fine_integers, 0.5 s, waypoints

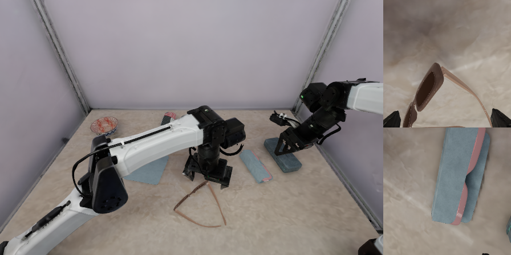R 321 -295 134, 8 41 -91, 49 -81 -32, 49. L 245 -45 73, 2 -3 -100, -32 -95 3, 89. Camera -87 3 579, 76 0 -64, 0 -100 0
32102,-29463,13367,-26561,-6726,-2515,4889,24536,-4541,7335,30676,-5113,364,8915

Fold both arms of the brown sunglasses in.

29579,-31607,17401,-26266,-10938,-7209,5954,24359,-4163,7245,30842,-5047,283,8990
